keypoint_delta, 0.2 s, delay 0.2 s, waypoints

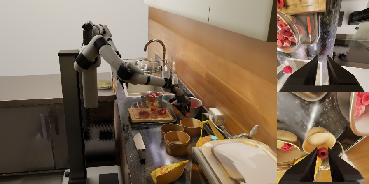R 302 733 1611, 36 93 -7, 78 -26 56, 31. L -99 687 1984, 13 99 3, -98 13 -15, 24. Camera 846, 0 34 94, 100 0 0

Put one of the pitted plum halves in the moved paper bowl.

R539550475506499503498501497 L500500500506499500497500499
